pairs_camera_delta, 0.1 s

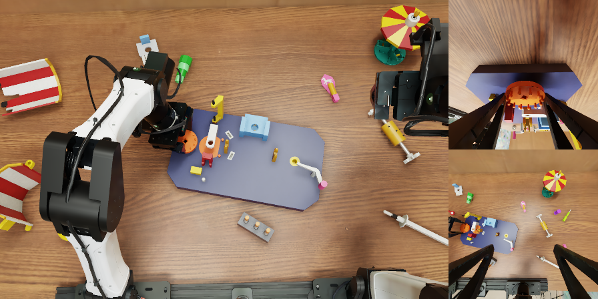R 284 -86 600, -1 -16 99, 100 -1 1, 92. L -94 -23 892, 30 39 87, 22 -92 34, 57. Camera 886, 0 -33 -94

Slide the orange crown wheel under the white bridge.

R: position x=+0 y=+0 z=+0 | L: position x=+11 y=-3 z=+3 rotation rx=+0.0 ry=+1.5 rz=-1.7 grip=-40
